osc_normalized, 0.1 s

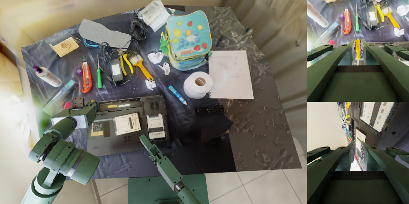R 460 150 95, 75 54 -39, -40 -10 -91, 14. L 606 353 160, 50 5 -87, 8 -100 -1, 11. Camera 424 139 785, 28 -5 -96, -4 -100 4

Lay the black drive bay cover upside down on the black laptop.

[-0.016, -0.132, 0.028, 0.000, 0.000, 0.000, 0.62, 0.000, 0.000, 0.000, 0.000, 0.000, 0.000, 0.88]
